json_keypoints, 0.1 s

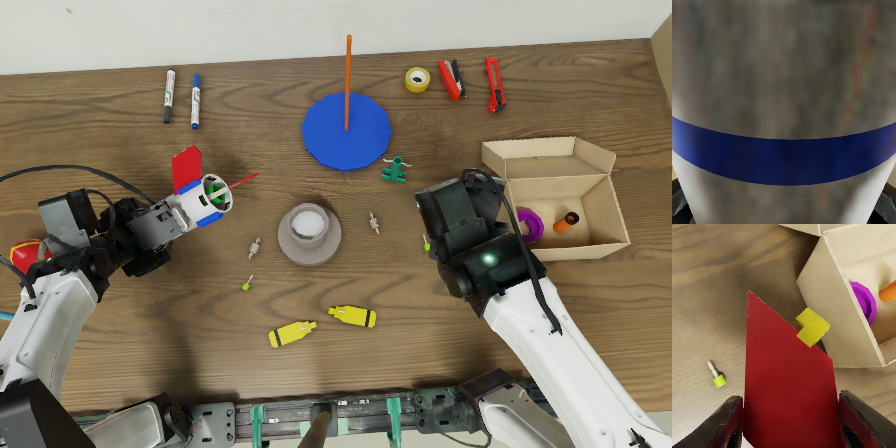R 265 -254 175, 47 -38 -80, -36 -91 22, 44. L 337 285 96, 57 -18 -80, -78 -42 -46, 69. Camera 54 -25 835, 34 -2 -94, -7 -100 0
{"right": {"points": [208.4, -209.3, 270.1, 276.7, -225.4, 167.6, 253.9, -283.4, 181.4]}, "left": {"points": [268.6, 307.0, 191.8, 302.6, 266.5, 75.3, 371.9, 303.6, 116.4]}}

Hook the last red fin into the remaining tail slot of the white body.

{"right": {"points": [213.4, -201.6, 283.3, 278.5, -236.3, 188.1, 271.8, -254.6, 192.3]}, "left": {"points": [268.6, 307.0, 191.8, 318.4, 274.9, 84.7, 356.0, 295.1, 107.0]}}
